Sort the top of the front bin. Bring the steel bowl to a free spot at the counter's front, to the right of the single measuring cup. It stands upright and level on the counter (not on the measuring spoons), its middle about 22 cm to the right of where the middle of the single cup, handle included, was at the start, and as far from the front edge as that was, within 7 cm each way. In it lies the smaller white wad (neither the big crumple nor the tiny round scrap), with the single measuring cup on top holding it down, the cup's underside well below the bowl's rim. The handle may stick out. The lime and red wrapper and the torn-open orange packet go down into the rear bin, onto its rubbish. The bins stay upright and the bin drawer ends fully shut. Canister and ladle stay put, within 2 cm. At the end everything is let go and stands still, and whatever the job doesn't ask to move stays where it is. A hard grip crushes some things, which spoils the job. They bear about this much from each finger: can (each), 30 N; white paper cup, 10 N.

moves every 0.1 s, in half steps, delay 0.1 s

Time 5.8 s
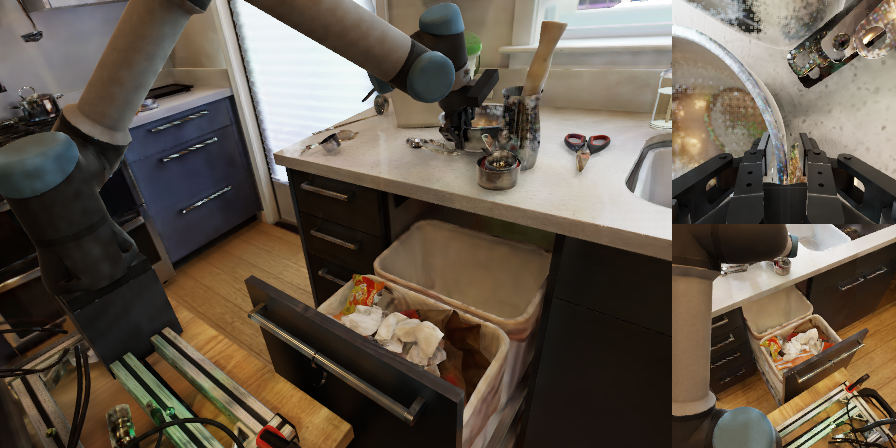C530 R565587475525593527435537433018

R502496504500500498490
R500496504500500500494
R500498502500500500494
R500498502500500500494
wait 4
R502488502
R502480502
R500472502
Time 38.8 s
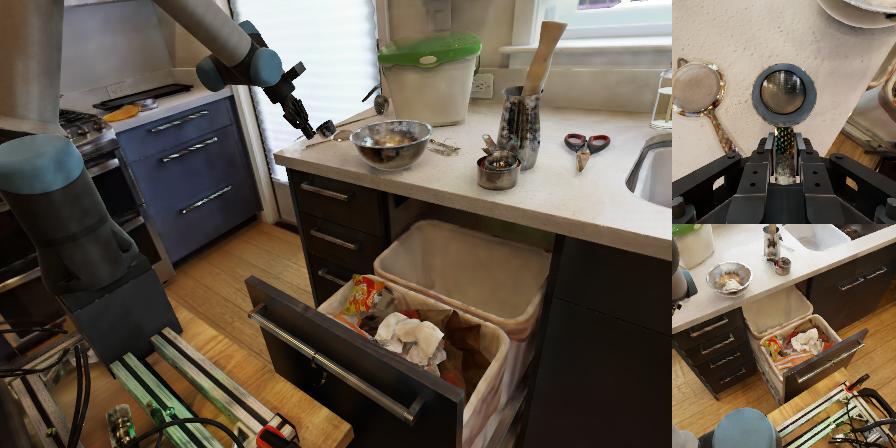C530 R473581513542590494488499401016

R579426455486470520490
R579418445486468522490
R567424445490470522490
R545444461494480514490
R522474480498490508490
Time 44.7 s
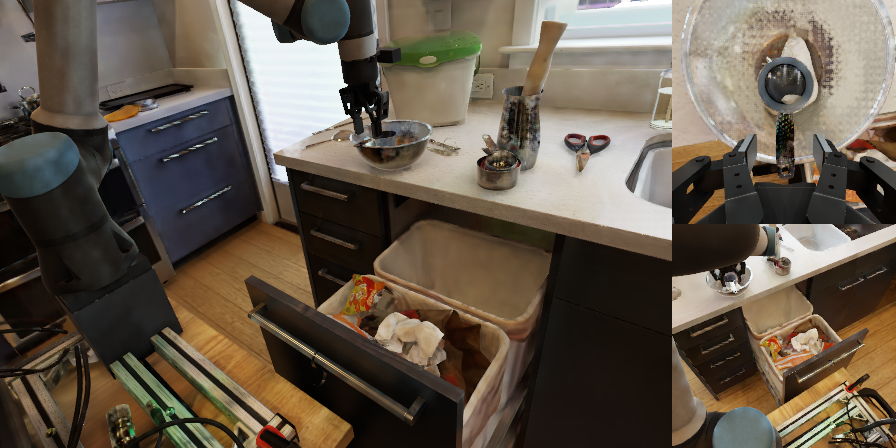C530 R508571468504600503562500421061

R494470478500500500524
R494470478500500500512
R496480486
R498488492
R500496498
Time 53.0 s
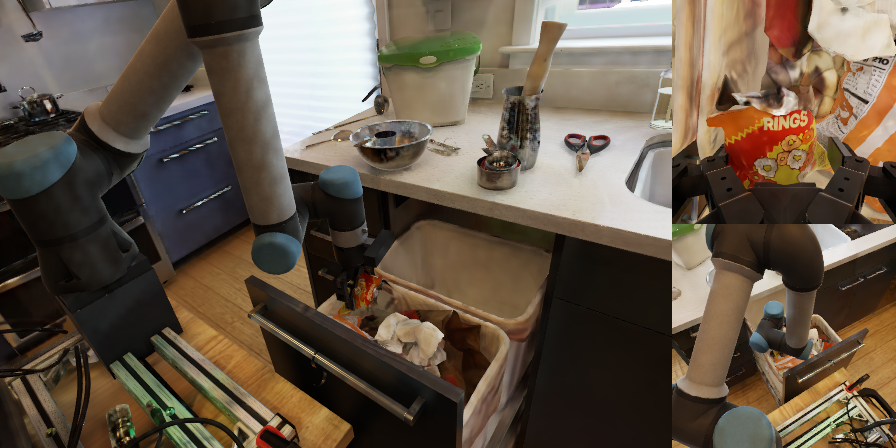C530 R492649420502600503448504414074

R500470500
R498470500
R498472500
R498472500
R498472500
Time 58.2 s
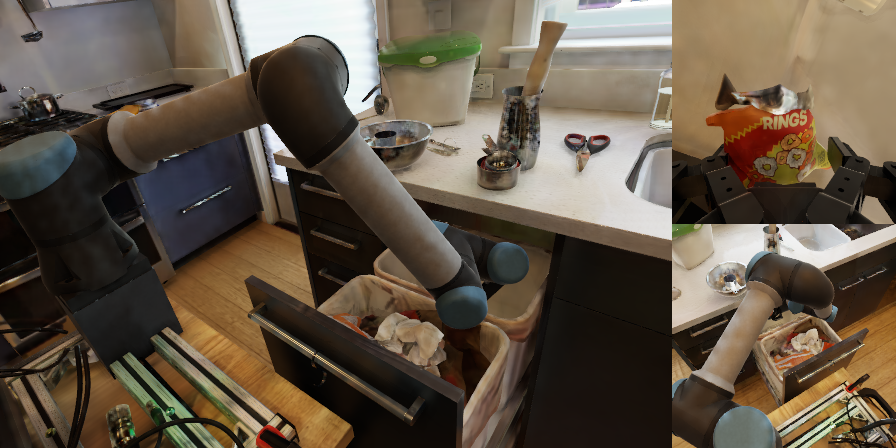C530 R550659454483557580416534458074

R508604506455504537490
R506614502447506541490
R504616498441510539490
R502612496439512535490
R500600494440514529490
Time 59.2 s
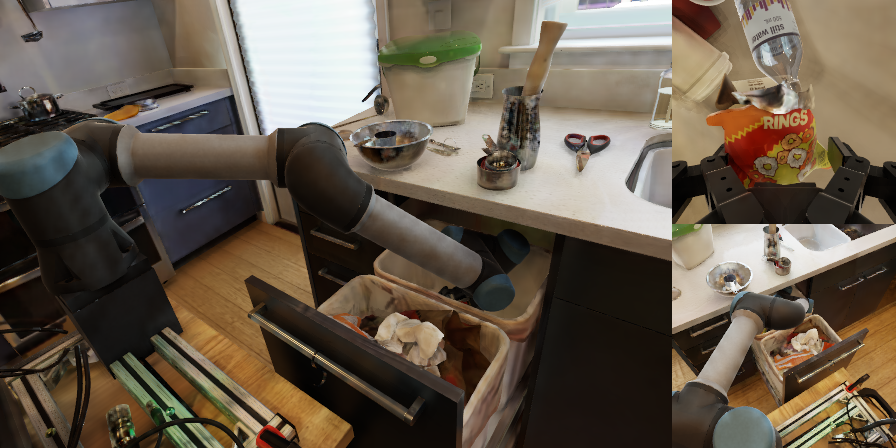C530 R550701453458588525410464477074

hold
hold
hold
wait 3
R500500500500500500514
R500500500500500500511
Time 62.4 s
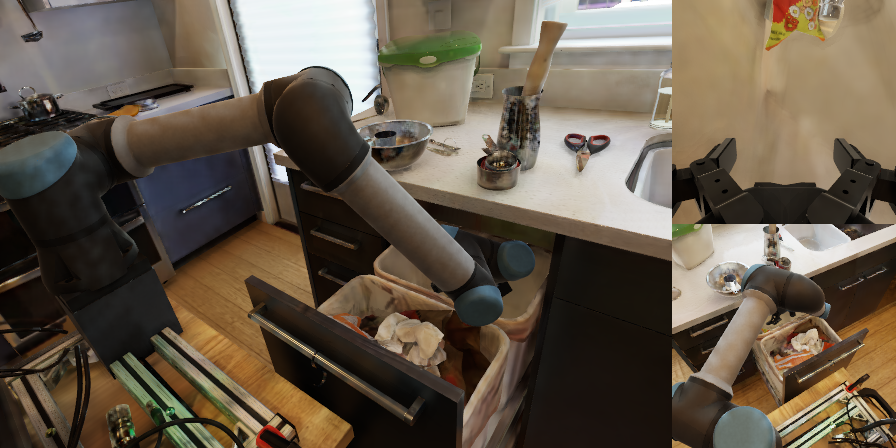C530 R550671455475565572412515455085

R500412490531500469500
R502440492518500478500
R502470492508500490500
R504488494
R504494494
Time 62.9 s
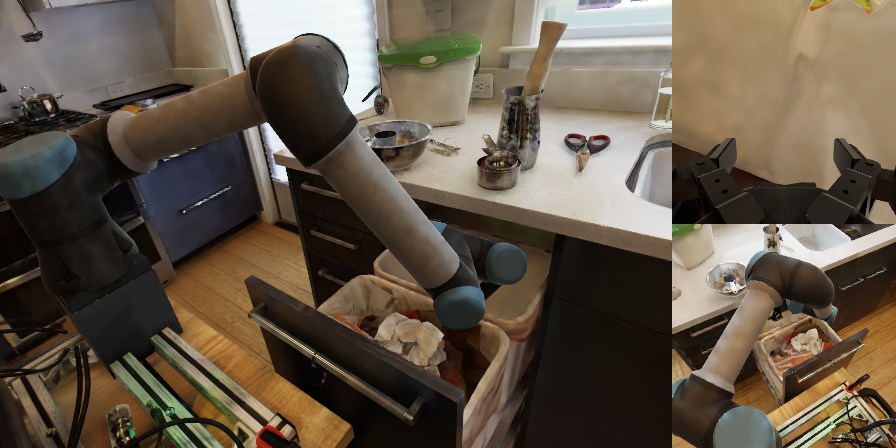C530 R549657454485554583417538459085

R504494496
R504494496
R502496498
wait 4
R498490486498498498500
R493468452492494492500
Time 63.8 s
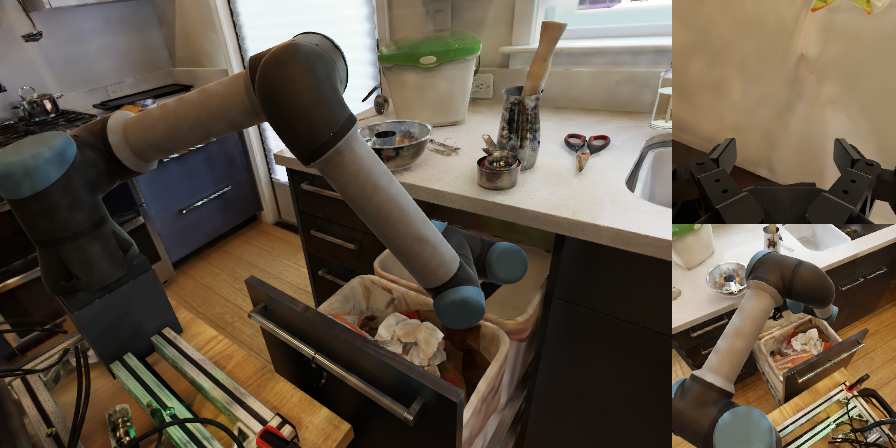C530 R550656454485555582417539459085

R478434404482486484500
R456402359472480480500
R427378327466472477500
R397364310464468477500
R365360308464462479500
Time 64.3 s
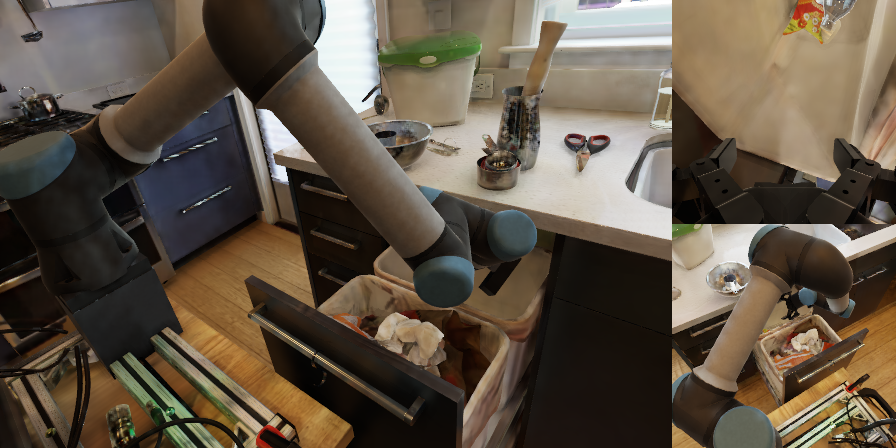C530 R537634422482573566433540438085

R345366321466462485500
R335382345470462491500
R344402375474466496500
R367426410480474498500
R413454447488484500500
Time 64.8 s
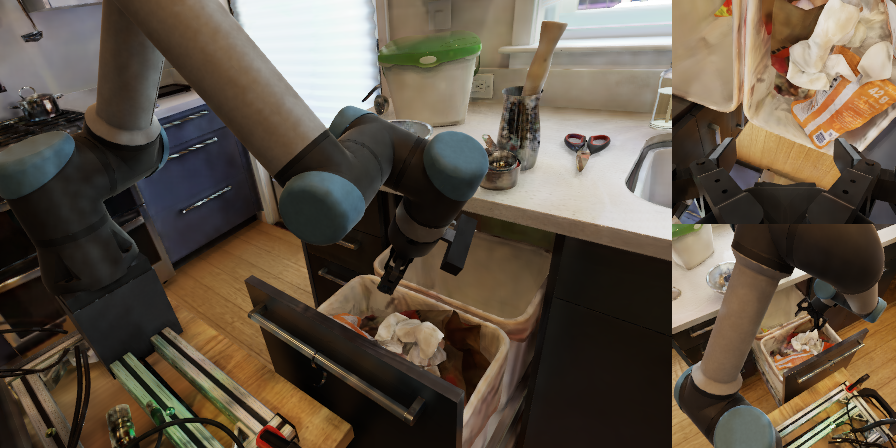C530 R503608388473587541456527414085

R460480477496492500500
R490498494
R498502500
hold
hold
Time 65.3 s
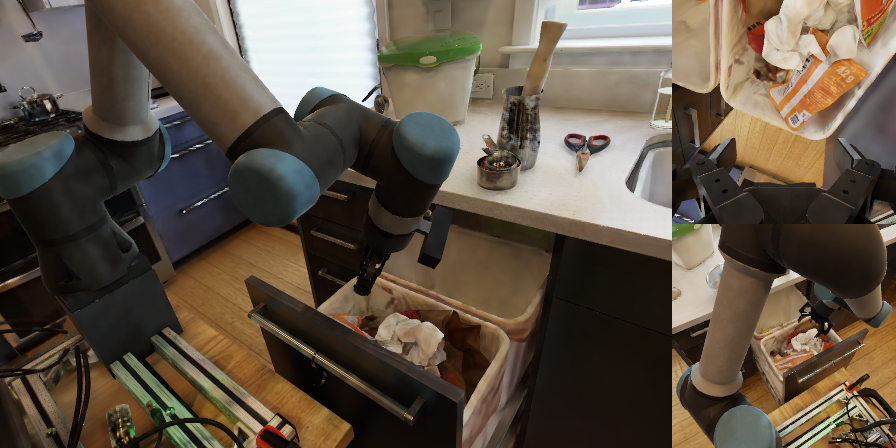C530 R498605386472588539459526412085

hold
R510522484496492498500
R541568441484472492500
R576624389468446483500
R596656360458430481500
R590650367458434485500
R562606407470454491500
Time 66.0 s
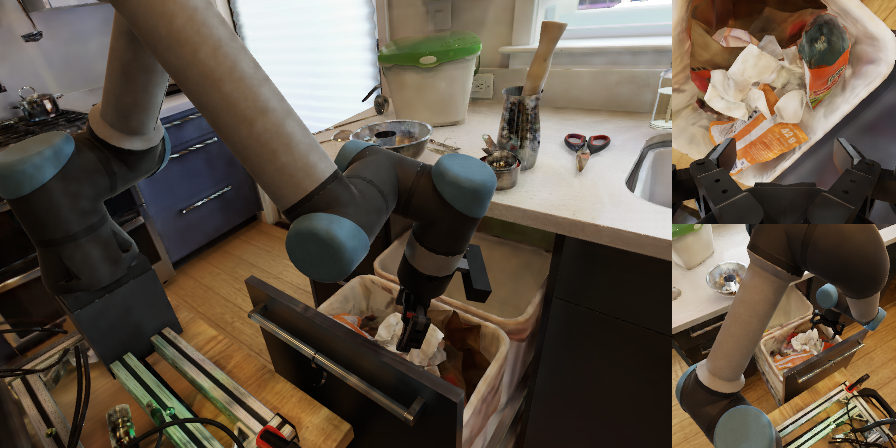C530 R513630363473596507497506400085

R529552458486478498500
R510514490496494500500
R504502502
R504502502
R502502502
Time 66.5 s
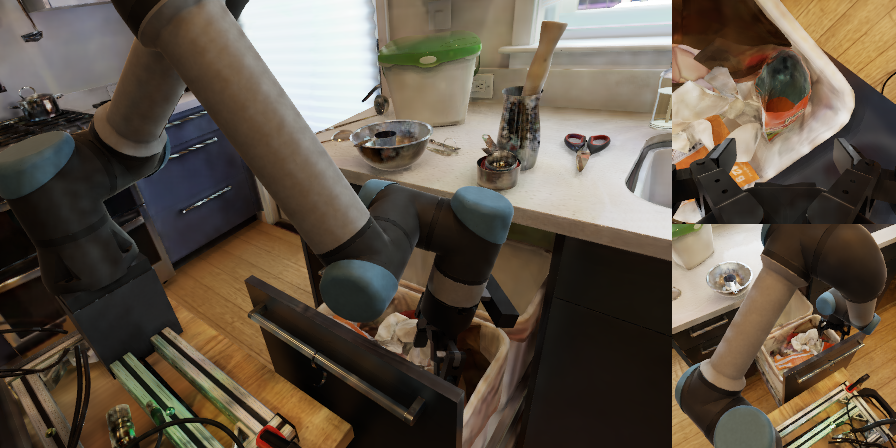C530 R516637357474596498506500400085

R502502502
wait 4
R498510500500500500482
R496520500500500500482
R494530500500500500483
R492532500
R492534498
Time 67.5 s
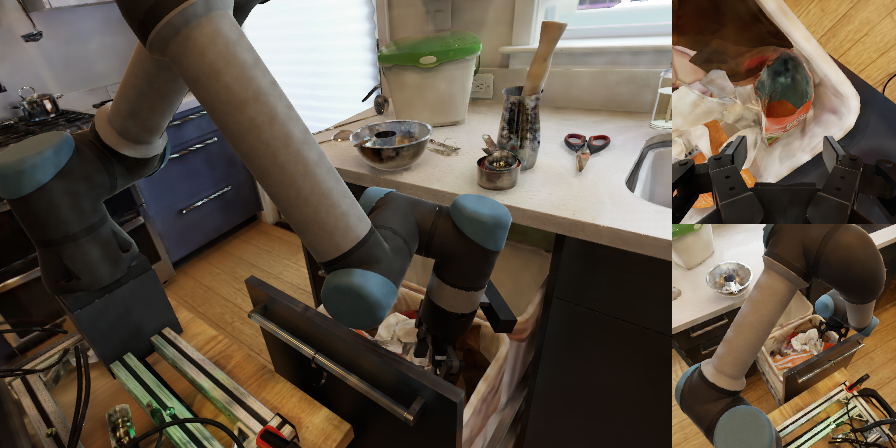C530 R516640357474597498507500400067

R492532498502502500500
R494532498
R496532498
R498534498
R498534498
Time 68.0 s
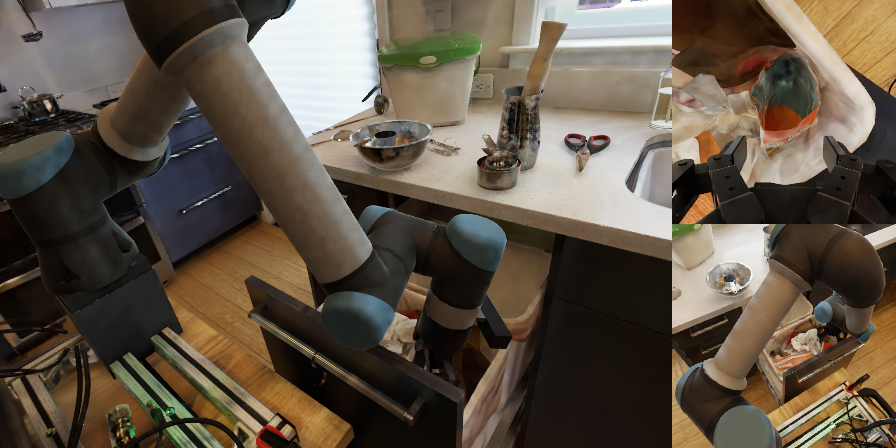C530 R515648358474597499506500400067

R500532496
R500530496
R500526496
R500522498
R500512498500500500460
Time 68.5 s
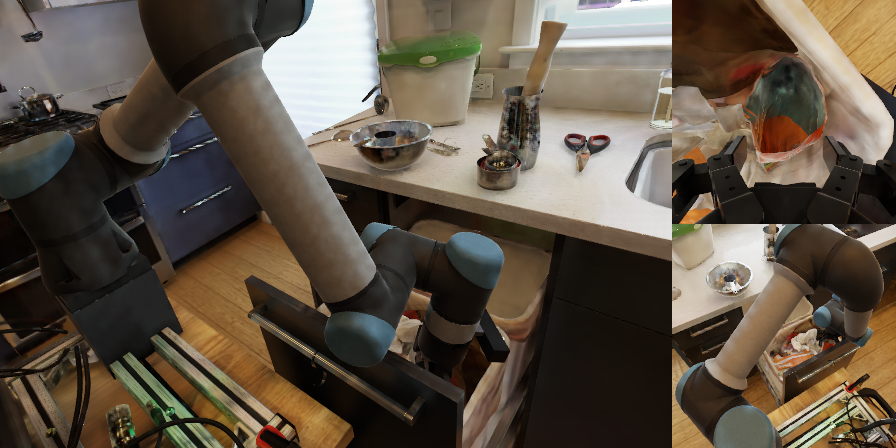C530 R515655358474597499506500400067

R500506498500500500460
R500500498500500500460
R500500498500500500460
R500500498500500500460
R500500498500500500460
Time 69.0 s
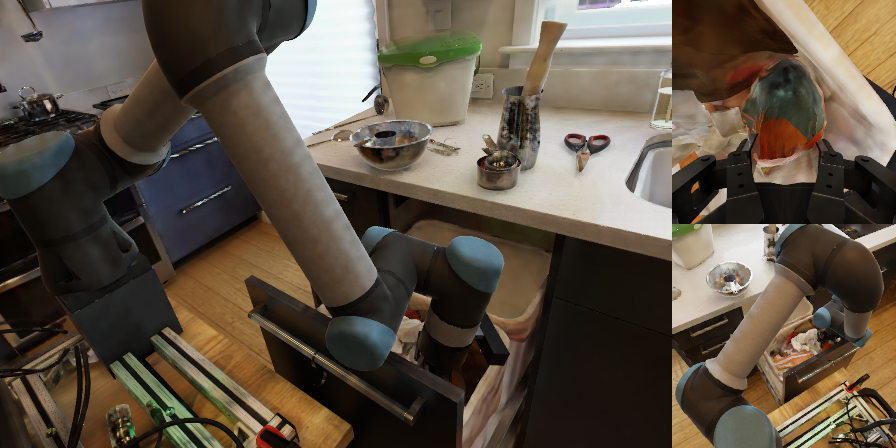C530 R515656358474597499506500400044

R500500498500500500460
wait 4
R500490500
R500480500
R500470500
R498468500
R498466500
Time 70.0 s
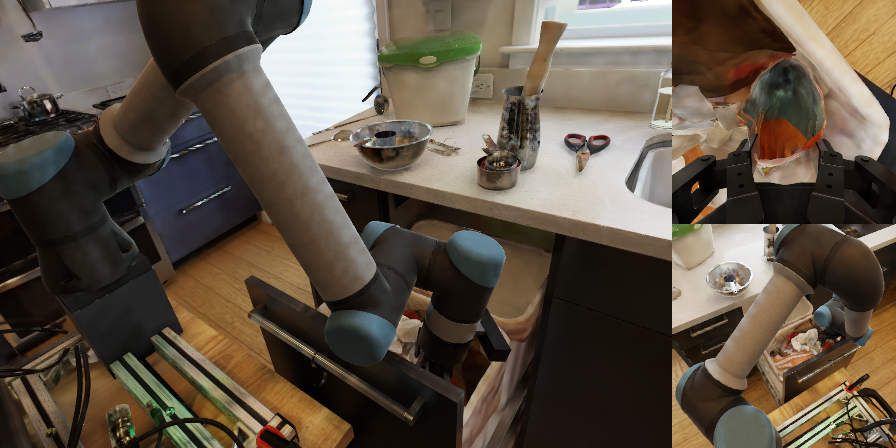C530 R515652357474596499506500400044

R500466500
R500464500
R500464500
R498464502
R498464502
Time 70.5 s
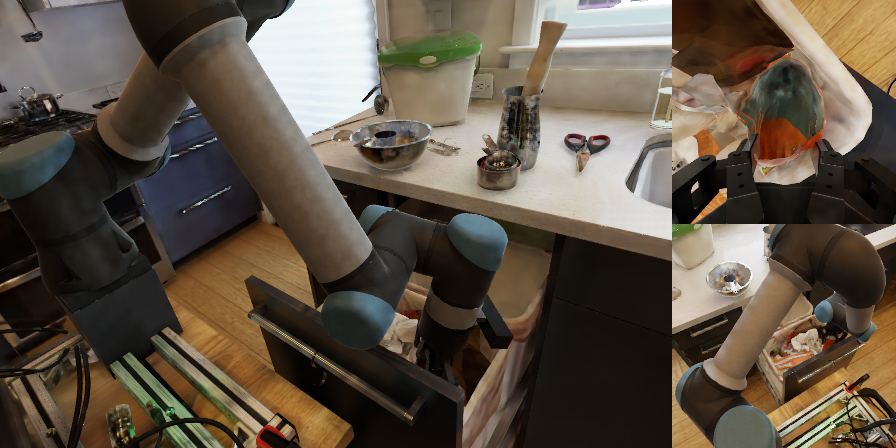C530 R515646357474597499506500400044

R498464502
R498466502
R498466502
R498466502
R498464502
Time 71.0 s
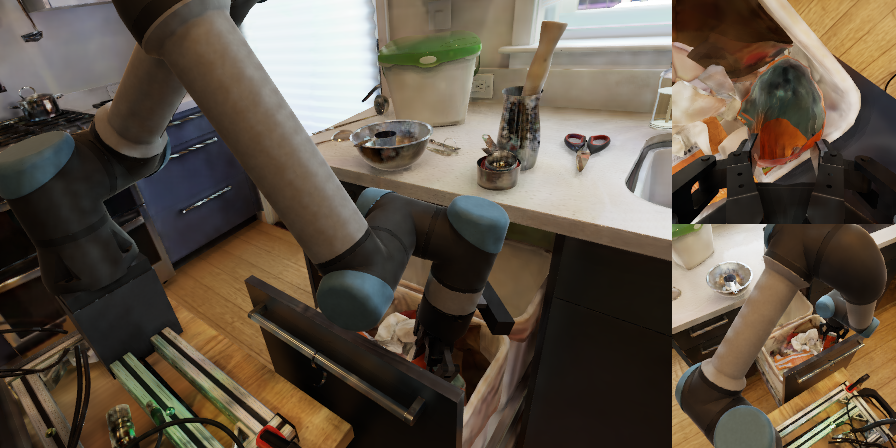C530 R515639357474597499506500400044

R498464502
R498464502
R500464502
R498466502
R498466502
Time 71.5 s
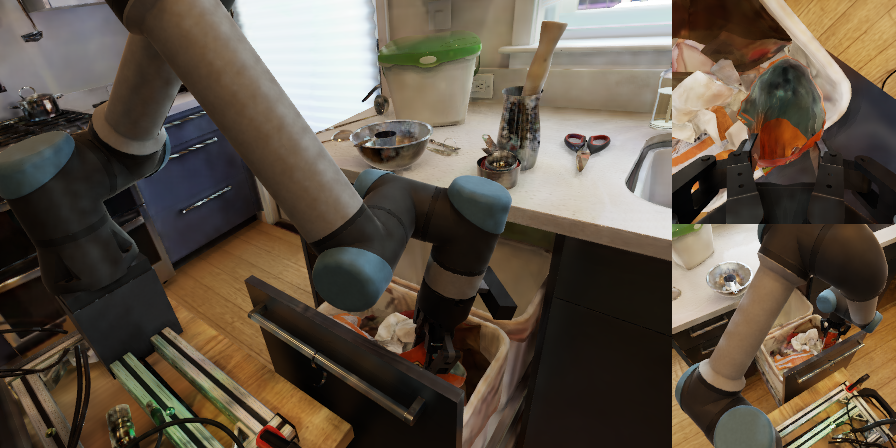C530 R515632357474597499506500400044

R498466502
R498464502
R498476502
R498488502
R498496502
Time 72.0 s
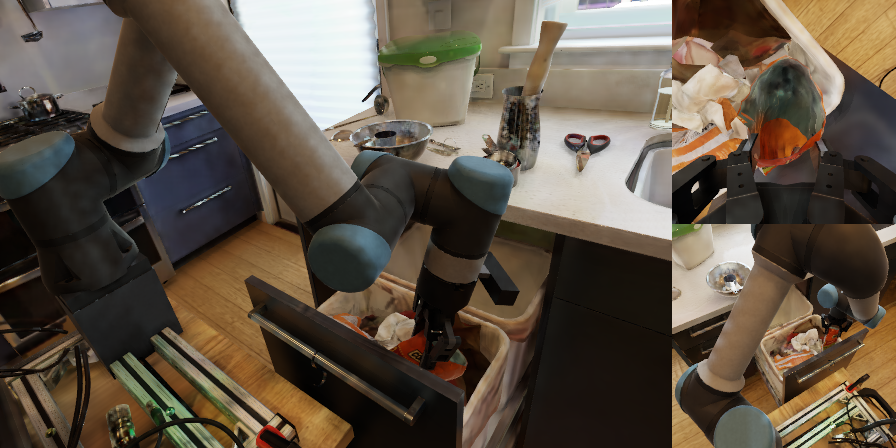C530 R515626357474597499506500400044

R498496502
R498496502
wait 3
R502492506504508500490
R508470522516524498490
R515436540532546501490
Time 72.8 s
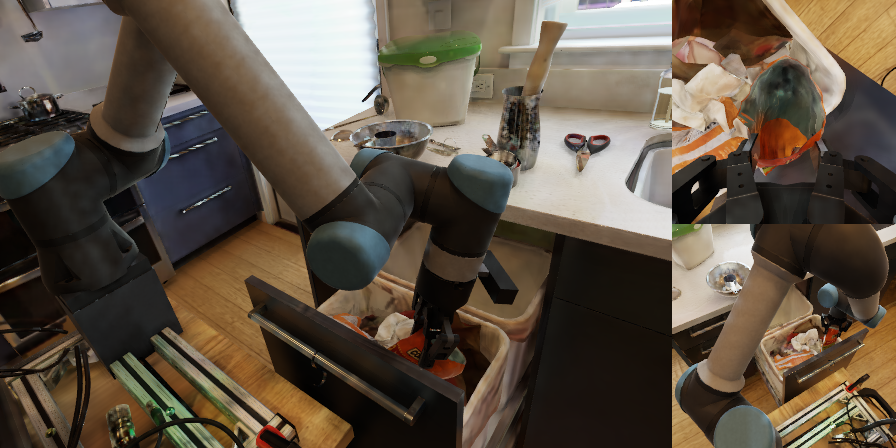C530 R515624359474596503501504400044

R525402552542562503490
R529382552546568505490
R529384542540560505490
R524414526528542504490
R514458510512520502490
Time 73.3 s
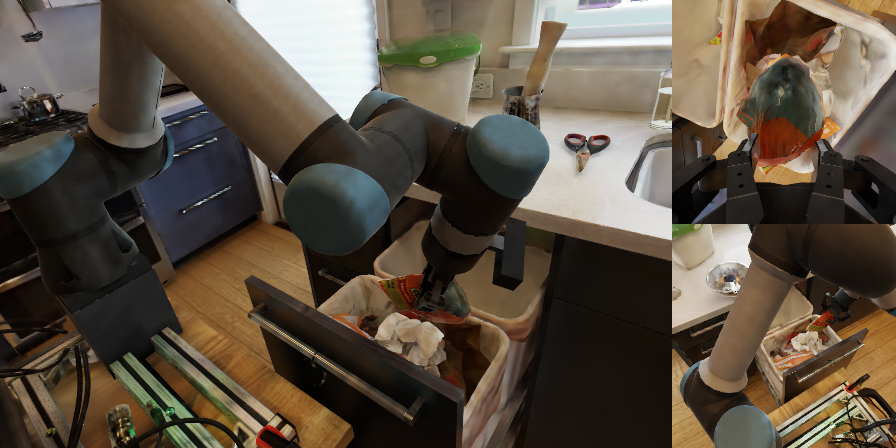C530 R520601370481588544457533416044

R506488500502506500490
R504498496
R504498496
R504498496
R502498496
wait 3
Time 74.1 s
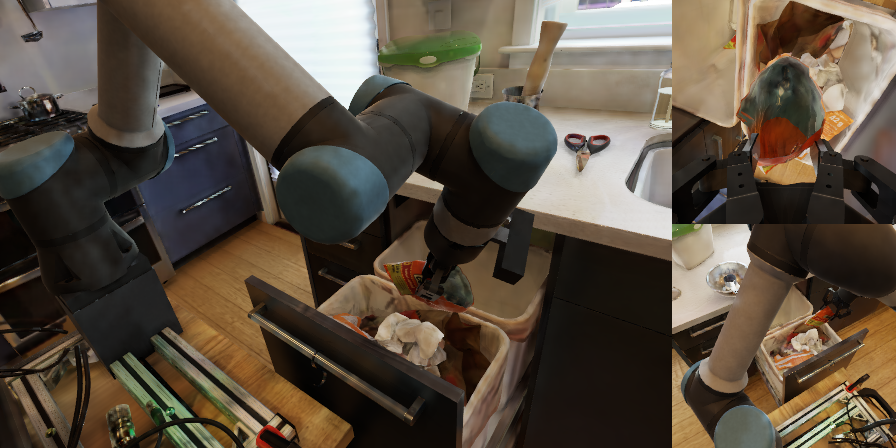C530 R520600370482587545455533417044

hold
R512508510502502500490
R541534539506508500490
R579570583512514502490
R606608630518520506490
R617636674524526510490
R611658708528528514490
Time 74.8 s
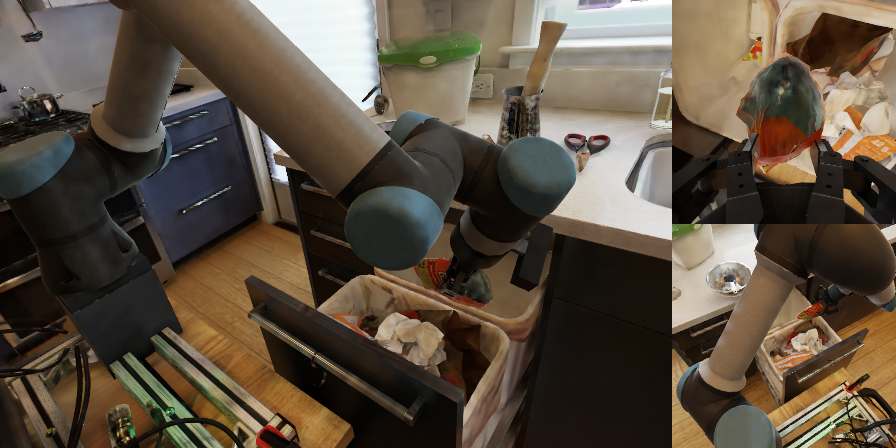C530 R538616390486582555444540427044

R592670732530528517490
R562672739532524521490
R530662731530522524490
R505642702526518524490
R489612660520514522490
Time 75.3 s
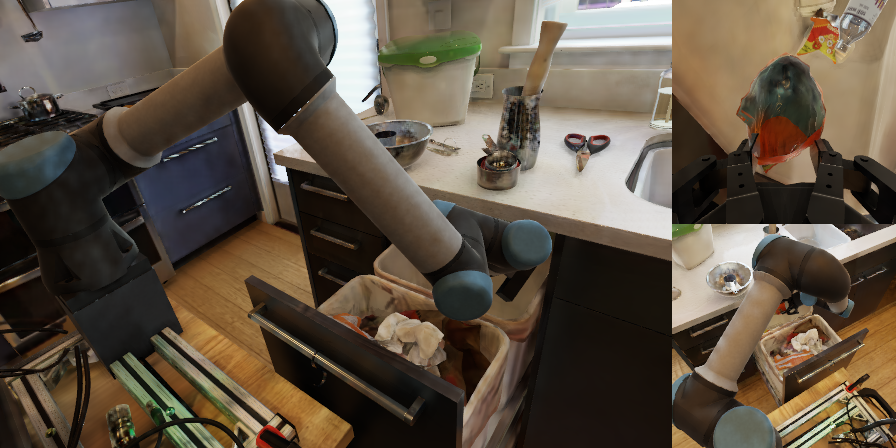C530 R552649436488567574427544448044

R484572602514508514490
R487534548506502508490
R492512516
R494506504
R496506504
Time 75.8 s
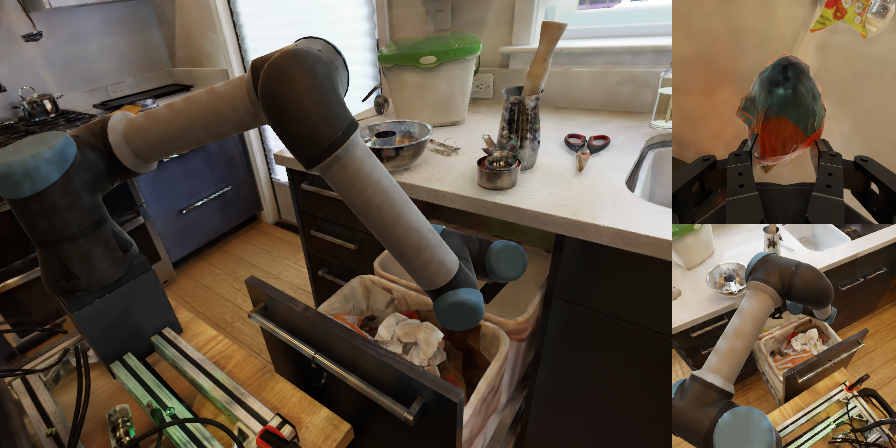C530 R551660453486560579421542455044

R496506504
R496504504
R496502502
R498502502
hold
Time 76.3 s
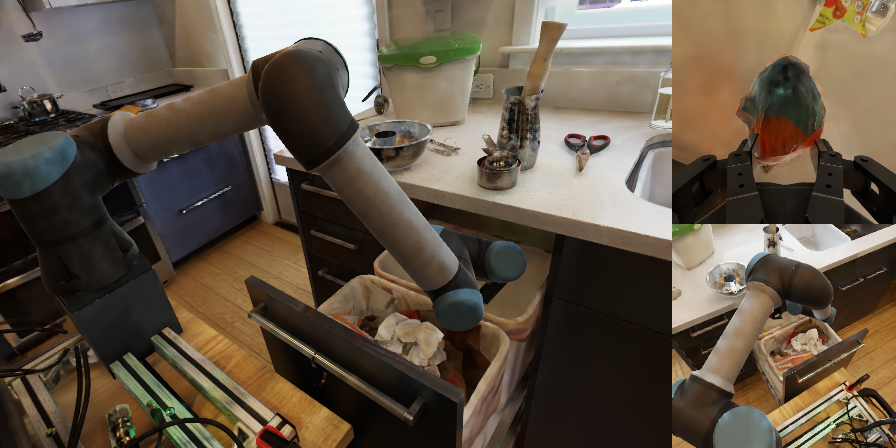C530 R550661454486560579421541455044

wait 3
R498508498
R500526496492496504490
R500554490480490508490
R502578480468486511490
R500594472460482513490
R501602464454480515490
R499602456448476515490
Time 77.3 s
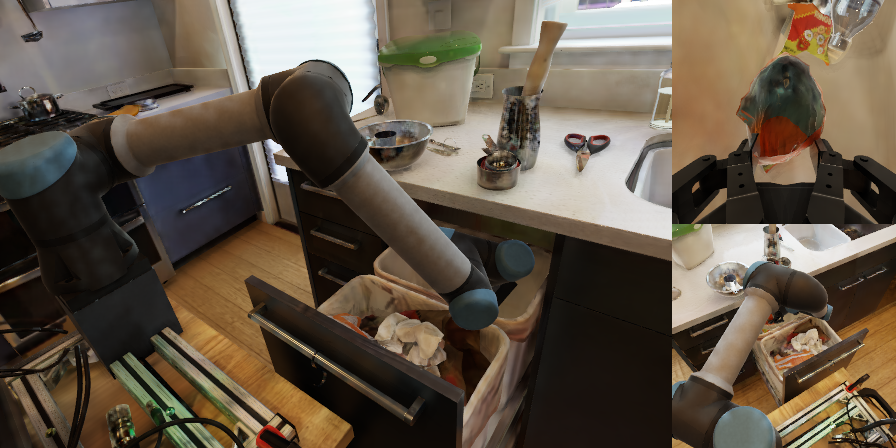C530 R550676450474573563423524440044

R497598448444476515490
R497586442444474513490
R499574442444476511490
R501558442448476509490
R505542446452480505490
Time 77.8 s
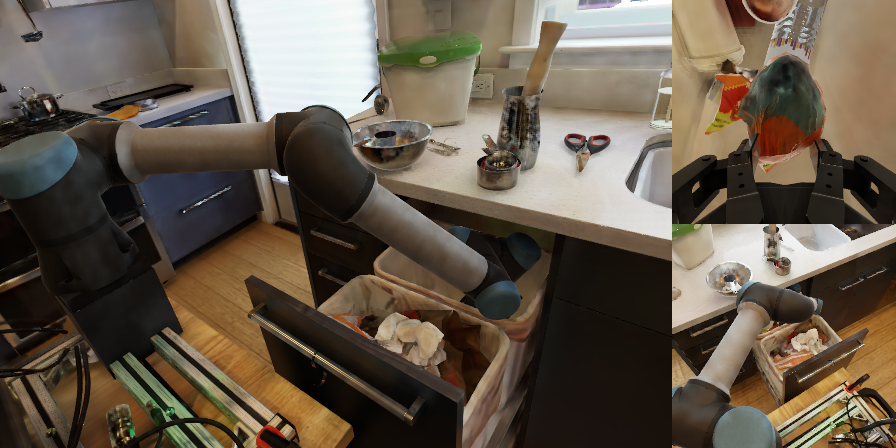C530 R550697436456588515438482424043

R503528454460482503490
R505518466470486501490
R502510478482492502490
R502504490492496500490
hold
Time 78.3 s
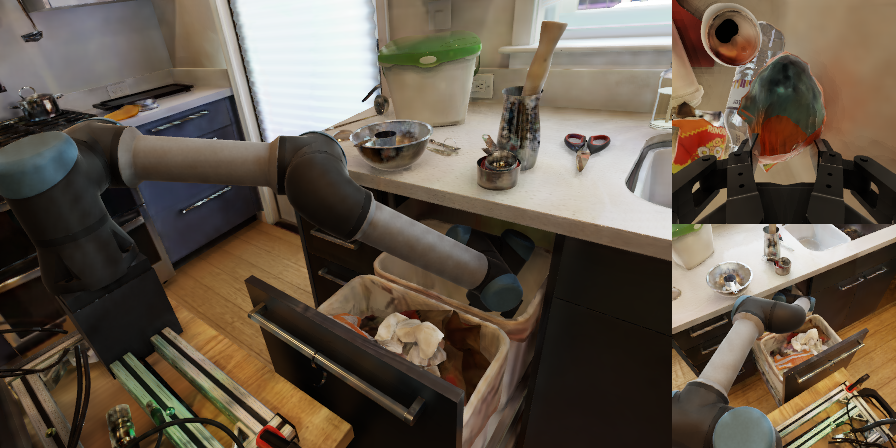C530 R550701429454588492446465424043

hold
R504496500
R504496500
R504498500
R504498500
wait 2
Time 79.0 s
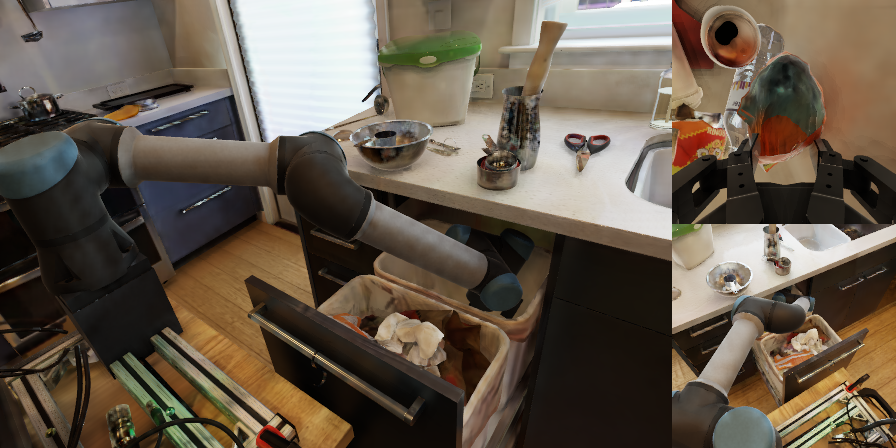C530 R551701429454589492446465424043

hold
R500500500500500500527
R500500500500500500527
R500500500500500500527
R500500500500500500521
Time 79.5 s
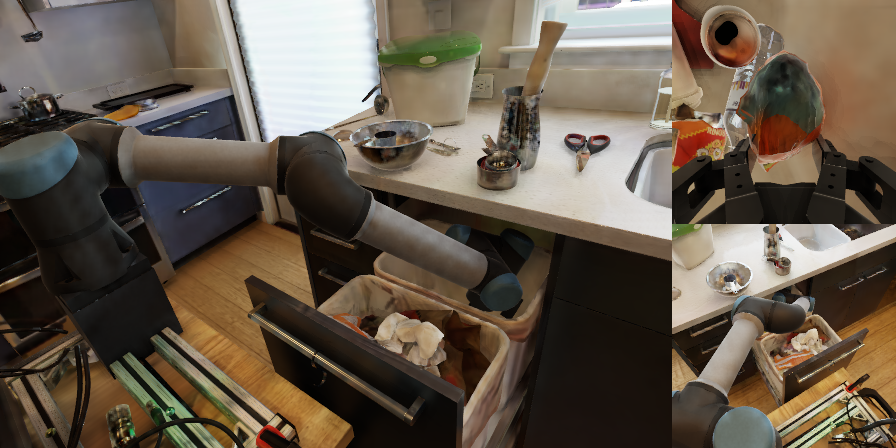C530 R551701429454589492446465424060

R500500500500500500510
hold
hold
hold
hold
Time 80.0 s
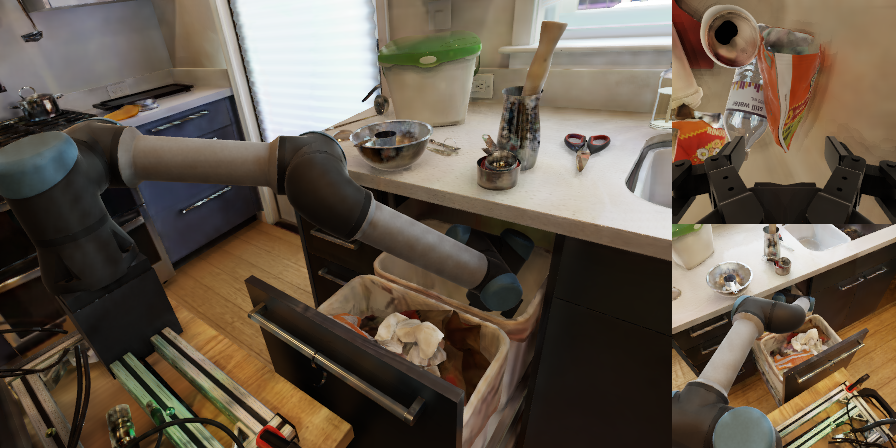C530 R551701429454589492446465424070

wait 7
R498498502502502500500
R498496512510506500500
R498488524522510498500
R499478536534516497500
R499466544542518495500
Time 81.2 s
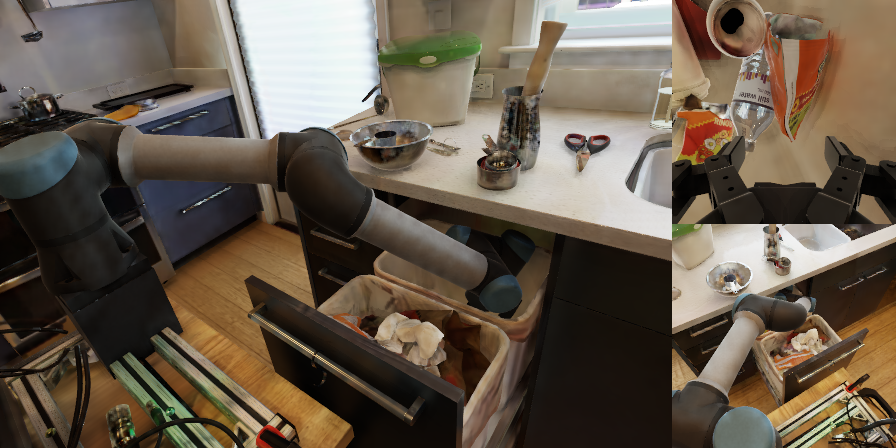C530 R550700433455589504442474423070

R503452552548522493500
R503438554552524491500
R505420554556526489500
R505406552556526487500
R507396546556524483500
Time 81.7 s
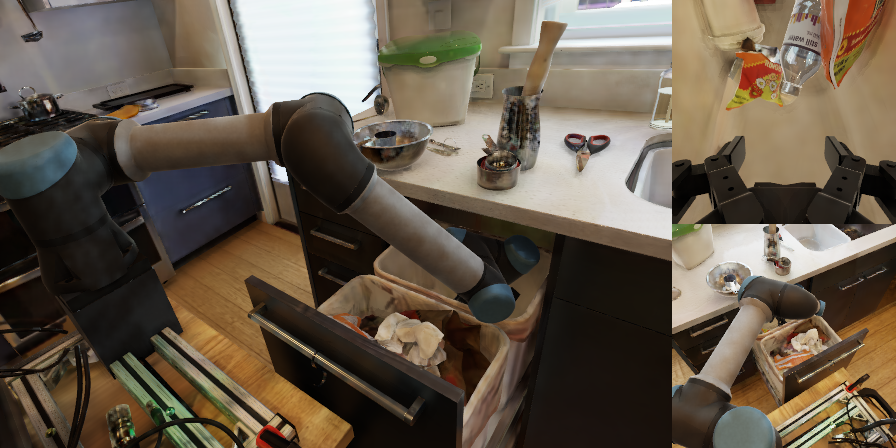C530 R549685446465581548427509432070

R507392538550524483500
R506396528546520483500
R504406520538518487500
R504424512528514488500
R504450504518510492500
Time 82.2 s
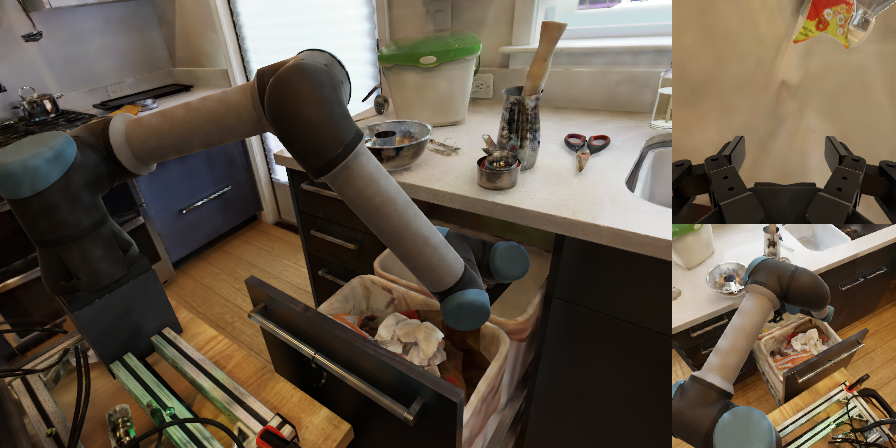C530 R550665453482563575421537450070

R504476500508504496500
R502494496
R502498496
R502498496
R502498496
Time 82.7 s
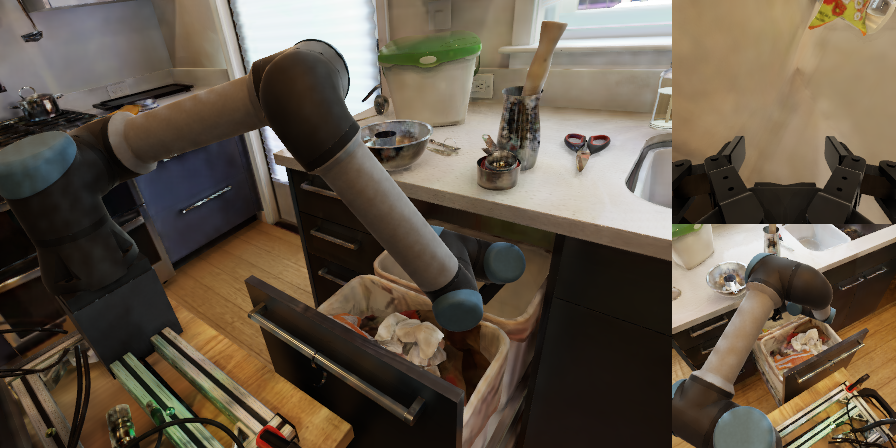C530 R550661454486559579421541455070

R502498496
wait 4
R502492488498502500500
R509468456492506500500
R518434408484512500500
R520400360476520502500
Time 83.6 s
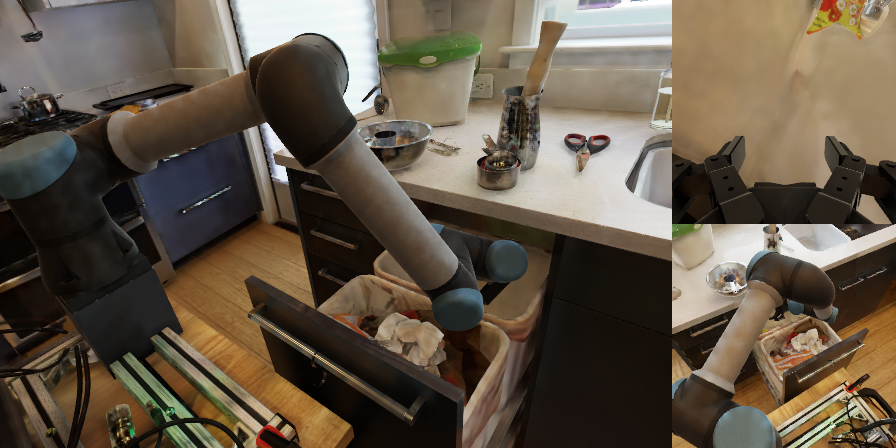C530 R552656447488563577419539456070

R511374318468528503500
R494354288462534503500
R468340267458540505500
R440336259458544505500
R408338262456548507500
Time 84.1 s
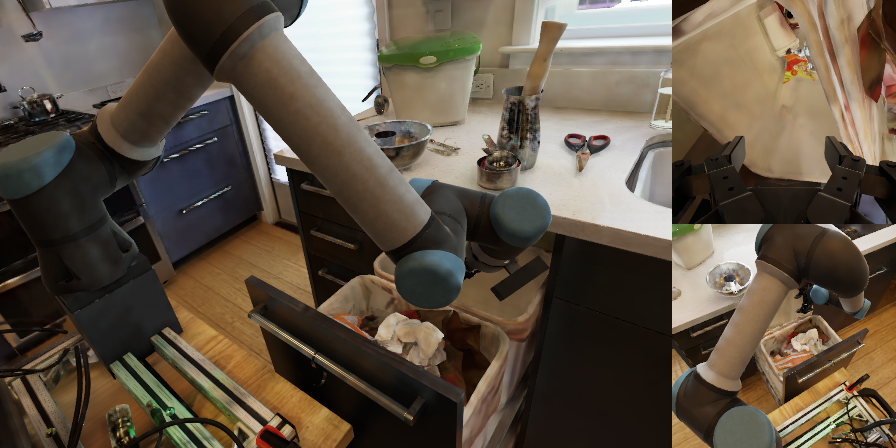C530 R550627404503581559409527467070

R384346276456550507500
R365358300458552509500
R357376328462550509500
R360396362466546507500
R374418394470538505500
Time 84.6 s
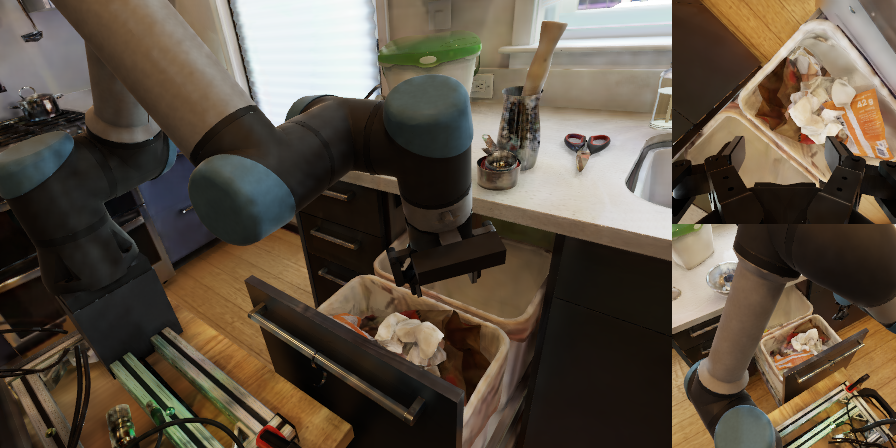C530 R518592355514596523401514502070

R401442424478530504500
R437466455486518504500
R472486482494510502500
R492498496
hold
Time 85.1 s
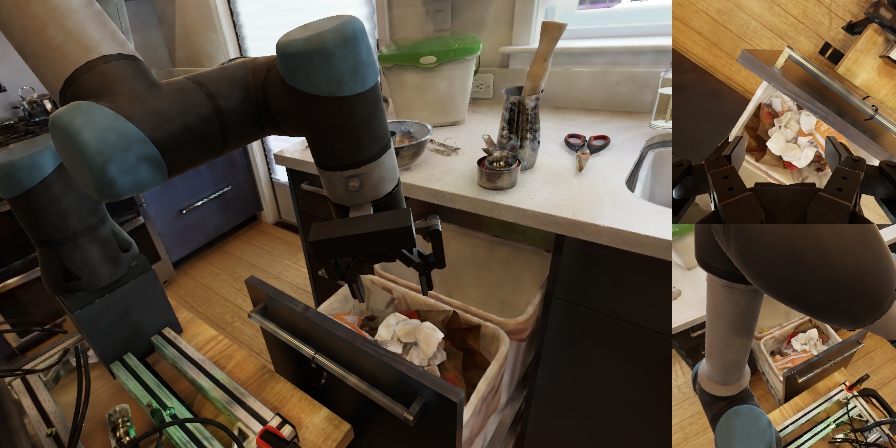C530 R504583344514598510402513515070

hold
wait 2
R478550476510520502500
R421646435530564503500
R365720412548604503500
R367694436546598503500
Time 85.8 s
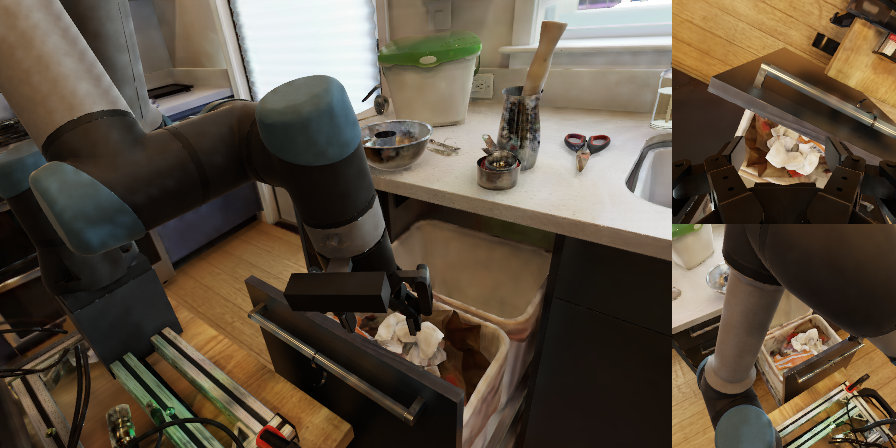C530 R496599337517597517408509538070

R428598473524552502500
R480526496506514502500
hold
hold
hold
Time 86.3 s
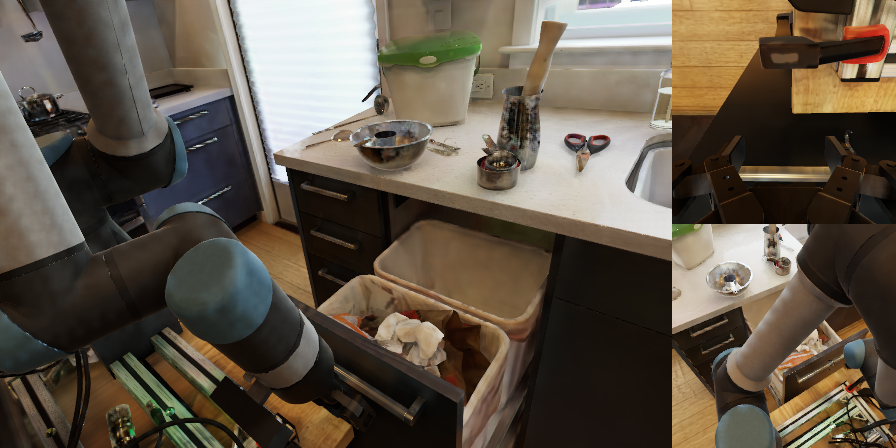C530 R483617332522594525426500567070

hold
R504508504
R508518508
R512526512
R514526514
R516520514
R516514514
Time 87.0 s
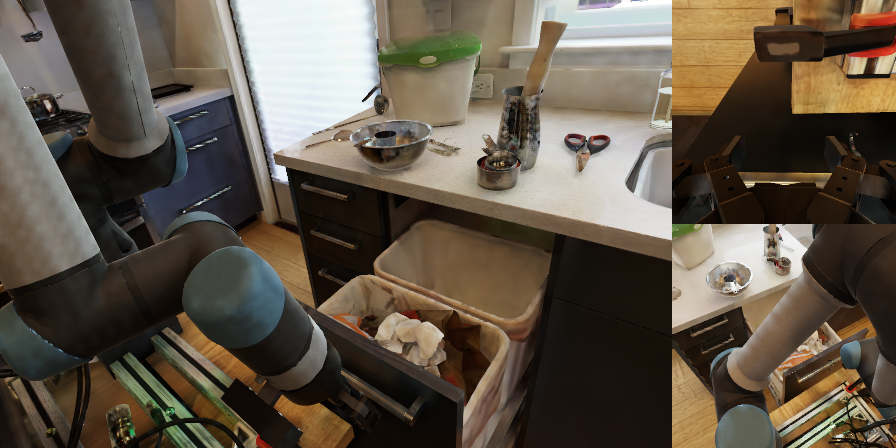C530 R485622334522594525426500567070

R514506512
R512504510
R512500508
R512500508
R512500510
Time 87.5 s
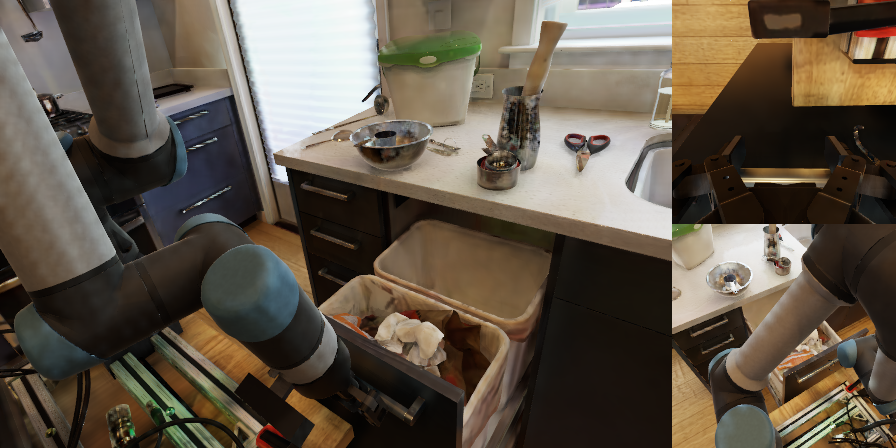C530 R488622337522594525426500567070

R512500510
R516500514
R520500518
R524500522
R526500524
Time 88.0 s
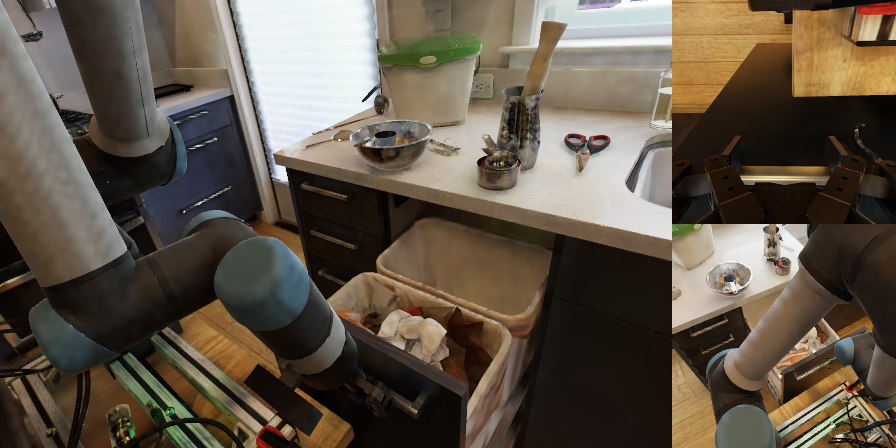C530 R490622339522594525426500567070

R528500526
R528500526
R528500528
R528500526
R528500528
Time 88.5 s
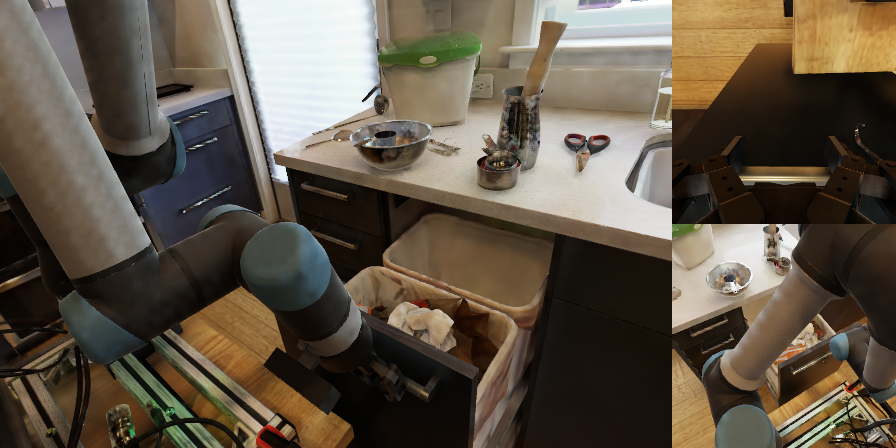C530 R495622345522594525426500567070

R528500526
R528498528
R528500528
R528500528
R528500528
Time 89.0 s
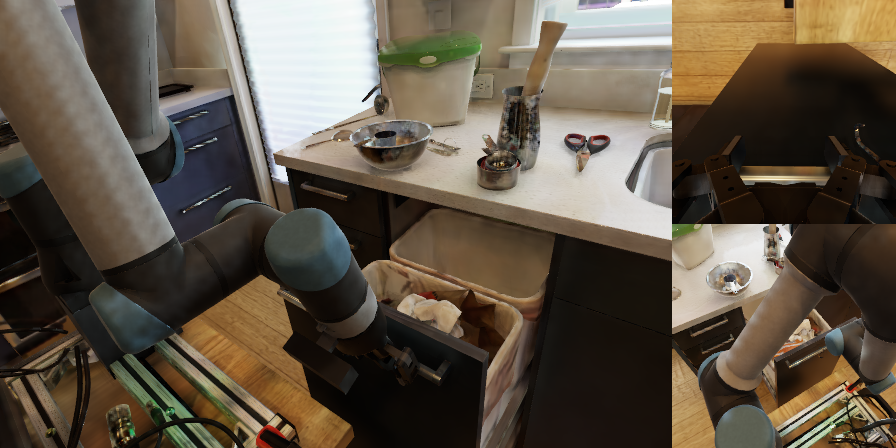C530 R500622351522594525426500567070

R528498528
R528500528
R526500528
R526500526
R526498528
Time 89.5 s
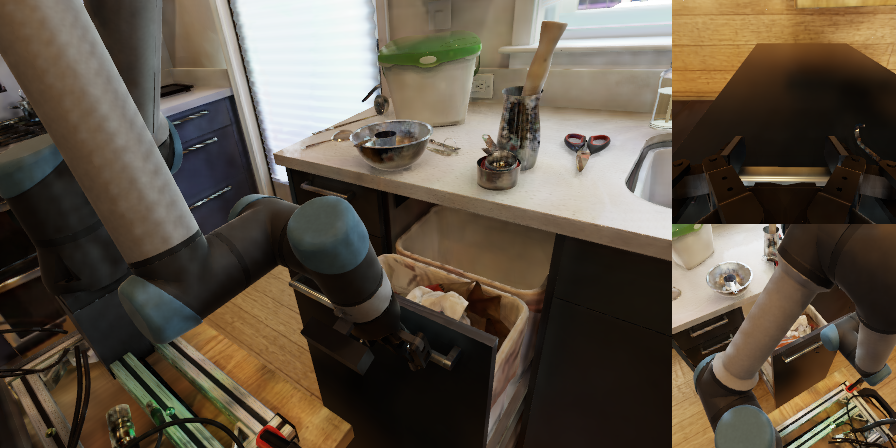C530 R505622356522594525426500567070

R528500528
R528500528
R528500528
R526500528
R528500528
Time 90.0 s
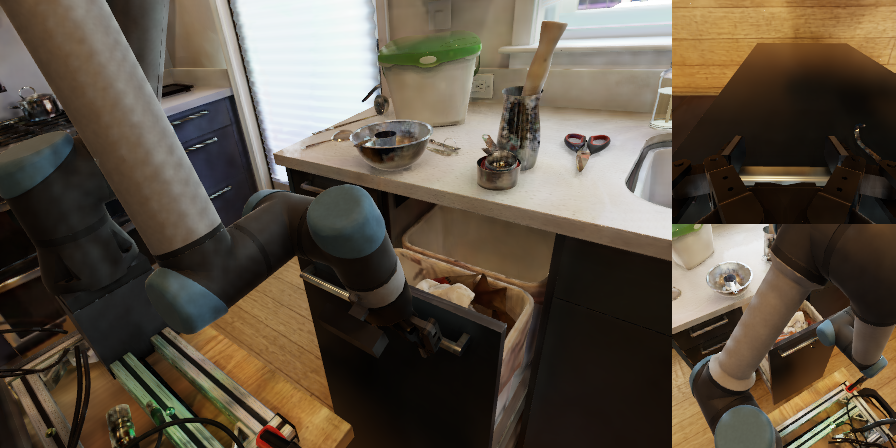C530 R510622362522594525426500567070

R526500528
R526500528
R526500528
R528500528
R528500528
